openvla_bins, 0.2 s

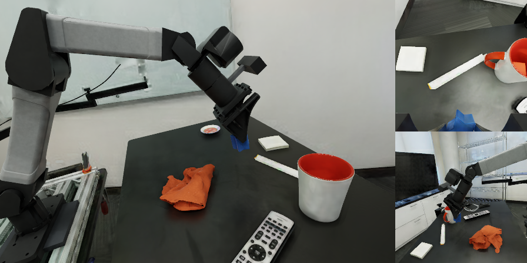R 104 9 483, 71 62 33, 10 38 -92, 39. Camera 354, -15 -90 -40

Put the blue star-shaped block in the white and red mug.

148 141 94 130 142 124 0
